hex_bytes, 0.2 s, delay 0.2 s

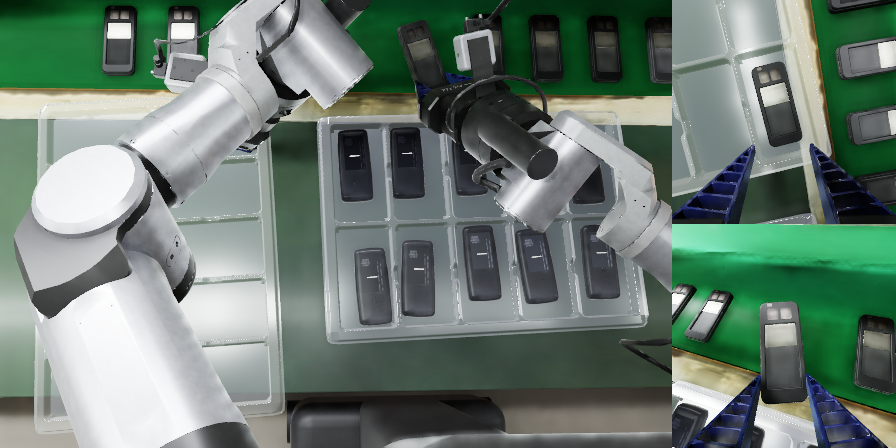R 186 800 362, -31 64 70, 94 10 32, 47. L -94 793 296, -39 92 6, 14 -1 99, 57. Camera 862, 6 98 19, 100 -6 0

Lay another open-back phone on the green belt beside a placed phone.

8088508B072779090AA6580681584184B85776274A
